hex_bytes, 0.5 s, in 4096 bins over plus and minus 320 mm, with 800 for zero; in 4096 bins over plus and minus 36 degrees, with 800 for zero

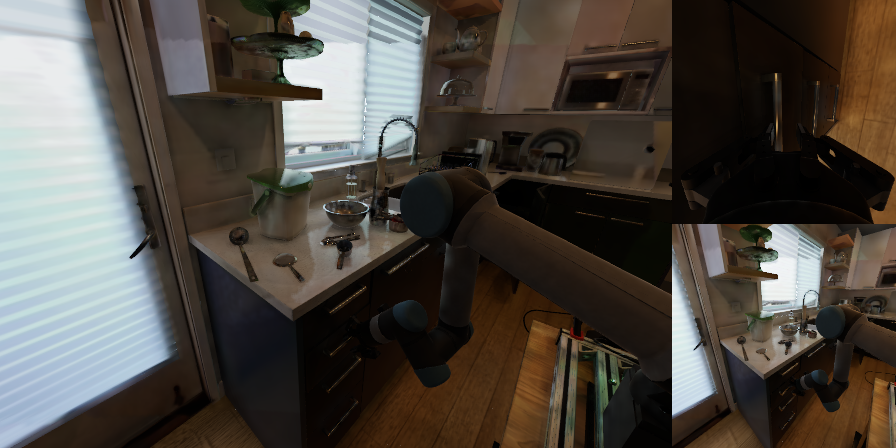R 61 664 650, -47 77 44, 56 64 -52, 34. Camera 432, 1 37 93, 100 -2 0

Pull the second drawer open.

7FE87B7987AD7F37FF984
